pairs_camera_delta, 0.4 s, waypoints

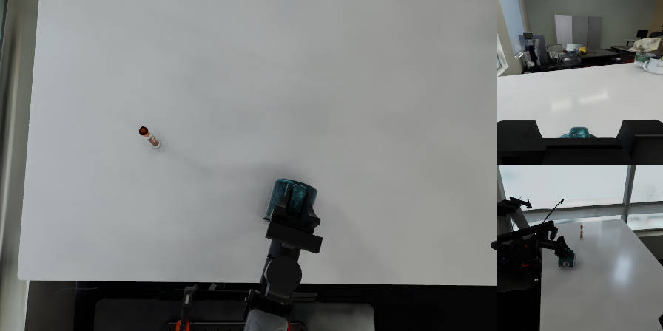R 101 60 815, 29 -91 30, 96 29 -5, 36. Camera 915, 1 -17 -98

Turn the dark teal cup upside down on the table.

position x=-1 y=-2 z=-20 rotation rx=-27.2 ry=-8.2 rz=+1.2
